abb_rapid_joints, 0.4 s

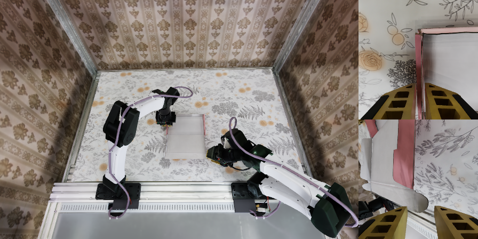R joints 39 46 23 -30 -24 63, 129 -114 90, 16 65 -74, -23 -71 -67, 29. L joints -32 121 87 -55 1 -30, 338 94 23, 1 -2 -100, -2 -100 2, 5. Camera -169 0 946, 50 3 -86, 0 -100 -3
T_ROB_R: MoveAbsJ [39.4,46.2,22.8,-30.5,-24.2,62.9], vmax, fine, tool0;
T_ROB_R: g_MoveTo 29.2;
T_ROB_L: MoveAbsJ [-31.7,120.5,87.1,-54.7,0.6,-30.4], vmax, fine, tool0;
T_ROB_L: g_MoveTo 5.4;

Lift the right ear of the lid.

T_ROB_R: MoveAbsJ [41.4,48.2,23.4,-27.6,-21.4,67.1], vmax, fine, tool0;
T_ROB_R: g_MoveTo 30.4;
T_ROB_L: g_MoveTo 1.6;
